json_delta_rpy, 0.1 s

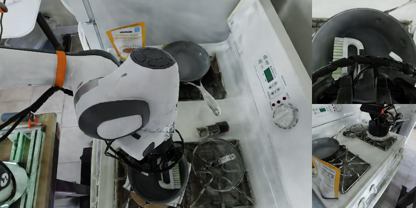R 573 -35 131, -2 -31 -95, -100 3 1, 29. Camera 557 -130 687, 6 45 -89, 99 -12 0

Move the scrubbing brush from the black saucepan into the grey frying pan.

{"arm": {"grip": 0.34}}
